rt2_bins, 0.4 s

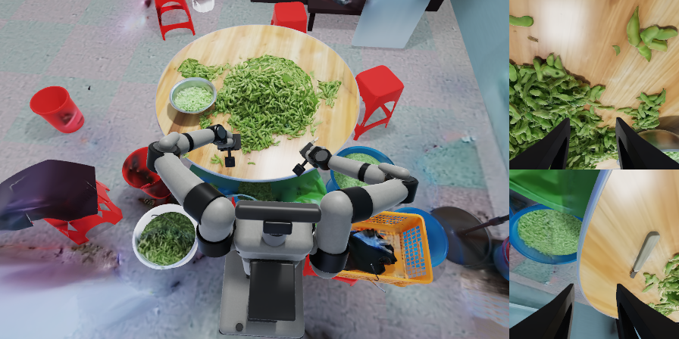R 455 -195 116, 35 -23 -91, 68 73 8, 35. L 491 188 134, 37 4 -93, -12 99 -1, 38. Camera -199 39 1219, 47 3 -88, 6 -100 0

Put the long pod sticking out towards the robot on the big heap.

0 128 128 128 128 128 128 153 128 128 128 128 128 128 143
